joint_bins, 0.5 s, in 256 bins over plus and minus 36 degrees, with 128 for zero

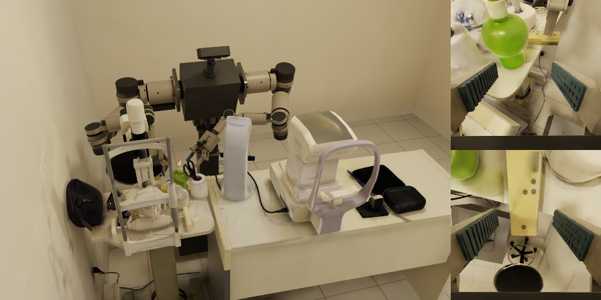R joints -159 -57 9 123 88 -97 -104, 316 -337 57, 8 2 -100, 23 -97 0, 64. L joints -9 110 14 -94 -23 57 -72, 297 -158 92, 39 -72 -57, -89 -44 -6, 65. Camera 1888 -385 1265, -80 20 -56, 24 97 0

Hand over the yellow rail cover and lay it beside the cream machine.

128 128 128 128 128 128 128 214 136 115 120 127 75 54 204 221
